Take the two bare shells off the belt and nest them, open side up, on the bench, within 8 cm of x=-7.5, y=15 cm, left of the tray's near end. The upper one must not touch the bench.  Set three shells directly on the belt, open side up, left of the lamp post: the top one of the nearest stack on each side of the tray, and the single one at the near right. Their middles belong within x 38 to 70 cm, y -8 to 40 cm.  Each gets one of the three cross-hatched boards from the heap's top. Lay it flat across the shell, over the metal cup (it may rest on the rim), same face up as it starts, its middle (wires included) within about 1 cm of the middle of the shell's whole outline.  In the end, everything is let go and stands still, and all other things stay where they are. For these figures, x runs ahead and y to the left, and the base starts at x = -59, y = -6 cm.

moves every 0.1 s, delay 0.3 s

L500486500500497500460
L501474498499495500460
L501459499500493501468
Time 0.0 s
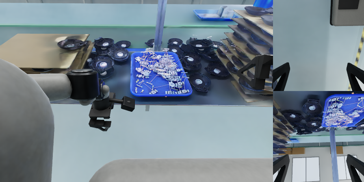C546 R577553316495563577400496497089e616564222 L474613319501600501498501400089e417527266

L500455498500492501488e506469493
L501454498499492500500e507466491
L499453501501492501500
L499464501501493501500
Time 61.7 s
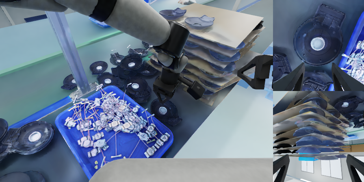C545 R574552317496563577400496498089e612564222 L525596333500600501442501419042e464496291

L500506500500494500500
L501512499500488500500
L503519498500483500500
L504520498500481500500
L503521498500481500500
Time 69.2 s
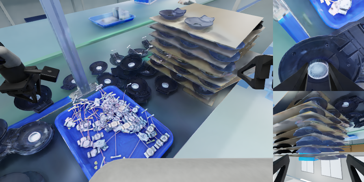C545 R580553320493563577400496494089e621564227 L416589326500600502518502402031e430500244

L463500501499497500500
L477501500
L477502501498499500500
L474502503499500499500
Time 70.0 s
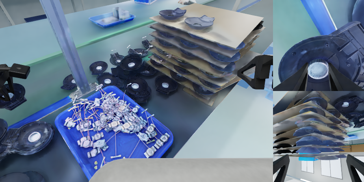C545 R580553320493563577400496494089e621564227 L390589328499600502525503403031e428504251

L463502501499497500500
L479503500
L484513501498500499500
L480520503498500499500
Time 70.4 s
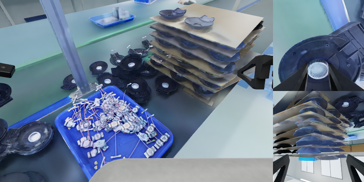C545 R580553320493563577400496494089e621564227 L379589327499600502528502404031e426507256

L474525501498498500500
L486534499
L498537499
L504534501
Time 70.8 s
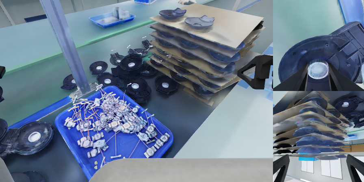C545 R580553320493563577400496494089e621564227 L369593328499600502531502405031e425513264

L503521502
L501516501
L500514501
L501514501
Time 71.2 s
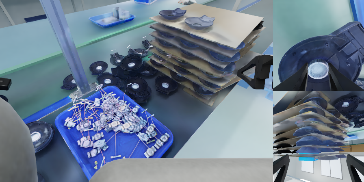C545 R580553320493563577400496494089e621564227 L367606327499600499532500405031e425520270

L502510500
L502507501
L501506502
L502507501
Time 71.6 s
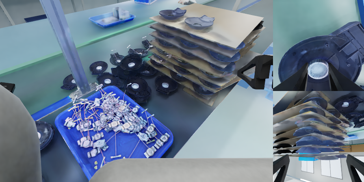C545 R580553320493563577400496494089e621564227 L367612327499600499532499405031e425524272

L502506501
L502505501
L502505502
L501503501
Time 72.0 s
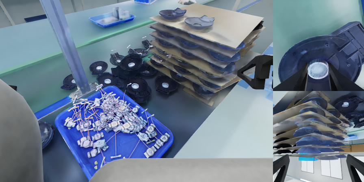C545 R580553320493563577400496494089e621564227 L366614327499600500532500405031e425525273

L501503501
L501502501
L502502501500501499514
L502500502500502499512
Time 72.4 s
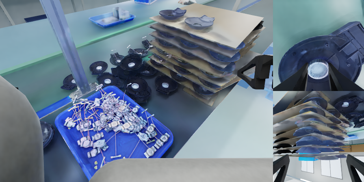C545 R580553320493563577400496494089e621564227 L366616327499600499532500405031e425527274

L502500501500501500508
L502501500
L502500501
hold
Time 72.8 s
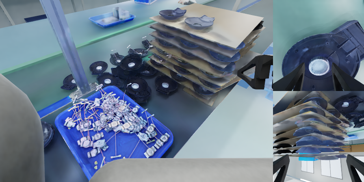C545 R580553320493563577400496494089e621564227 L366616328499600500532500405042e425527274

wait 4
L501483501
L501466500
L513456499500503500500
L524456494500505500500
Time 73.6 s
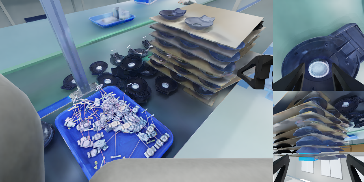C545 R580553320493563577400496494089e621564227 L368616328500600500530500405042e425524272

L533471494500507500500
L533483495501507500500
L533491493501507500500
L518495495501503500500
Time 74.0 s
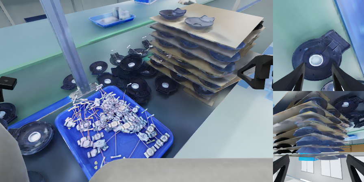C545 R580553320493563577400496494089e621564227 L377600328500600500523500403042e425514263

L517493497501503501500
L525495495500505501500
L536494495500508500500
L520495498501504501500
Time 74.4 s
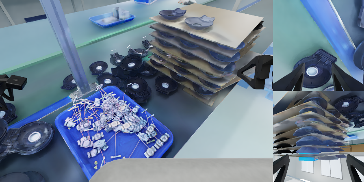C545 R580553320493563577400496494089e621564227 L387598326500600500516500401042e426508255

L518495497501504501500
L524496494500505501500
L536495494500508500500
L520495498501505500500
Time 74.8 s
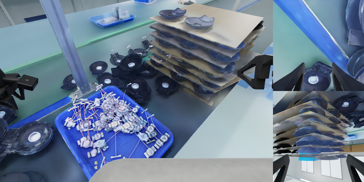C545 R580553320493563577400496494089e621564227 L399597325500600500507499400042e427505250

L519496497501504500500
L525497495500505501500
L537496497500508500500
L521495500500505500500
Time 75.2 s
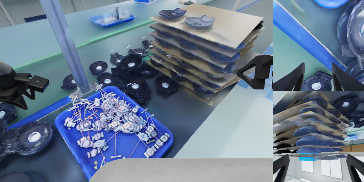C545 R580553320493563577400496494089e621564227 L410595324500600500499500400042e428503246

L520498499500504501500
L527499499499504501500e498501496
L537498499499506500500e499500497
L521499499499503500500
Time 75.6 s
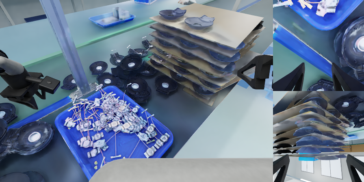C545 R580553320493563577400496494089e621564227 L420594324500600501491501400042e428502243

L519502497499501501500
L528499502499502501500
L539498503499504500500
L524499502
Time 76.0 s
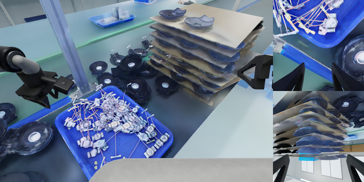C545 R580553320493563577400496494089e621564227 L431593324499600501486501401042e428501243

L523499503500502500500
L528499506500502500500
L539499507499503499500
L525498506
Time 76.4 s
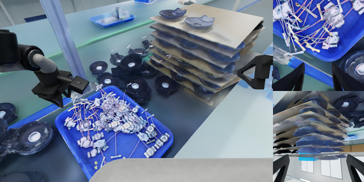C545 R574552317496563577400496498089e612564222 L436592327499600500480500402042e421500248

L523499507500502500500
L528500509500502500500
L538499513501504500500
L526500507500503499500
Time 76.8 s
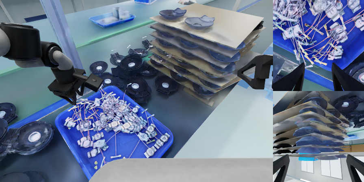C545 R574552317496563577400496498089e612564222 L447591329499600499477499403042e422499254

L523501508499502499500
L527501513499502500500
L535500516500503500500
L523501508e504505518
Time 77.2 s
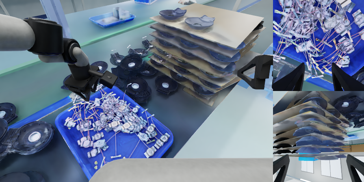C545 R574552317496563577400496498089e612564222 L457591332500600500473500404042e424498260

L520501511499502500500e504507518
L523502515
L531502518499503501500
L521502509499503500500
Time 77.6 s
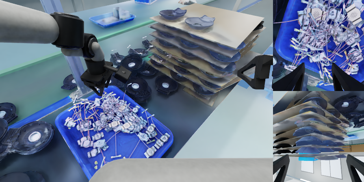C545 R574552317496563577400496498089e612564222 L468590338500600501470501405042e428499268

L519502510
L522501516498502500500
L531500521498503500500
L521502510498503500500
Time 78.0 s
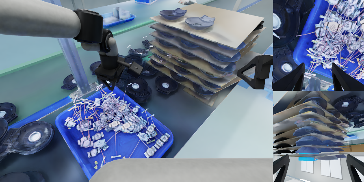C545 R574552317496563577400496498089e612564222 L477590345500600502467502406042e432501277

L518503509
L518501513499502500500
L521500516
L519501511
